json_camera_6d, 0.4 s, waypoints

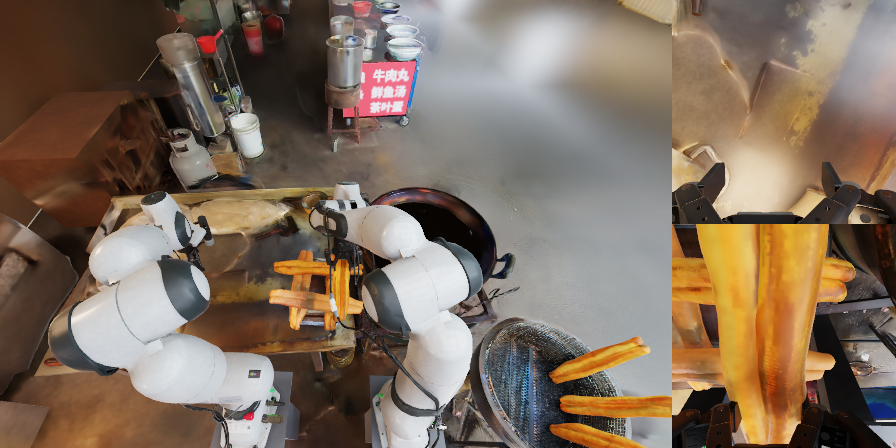R 23 183 1063, -4 90 44, 100 5 -1, 52. L -522 145 1065, 0 62 78, 49 68 -54, 90. Camera 1156, 0 -62 -78
{"right": {"position": [0.023, 0.183, 1.063], "rotation": [0.029, -0.440, 0.897, 0.999, 0.046, -0.010], "gripper": 0.052}, "left": {"position": [-0.522, 0.145, 1.065], "rotation": [0.871, -0.382, 0.310, 0.492, 0.681, -0.542], "gripper": 0.090}}

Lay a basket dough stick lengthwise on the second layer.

{"right": {"position": [-0.007, 0.207, 1.102], "rotation": [0.051, -0.419, 0.906, 0.998, 0.044, -0.036], "gripper": 0.052}, "left": {"position": [-0.522, 0.145, 1.065], "rotation": [0.873, -0.375, 0.311, 0.487, 0.685, -0.543], "gripper": 0.090}}
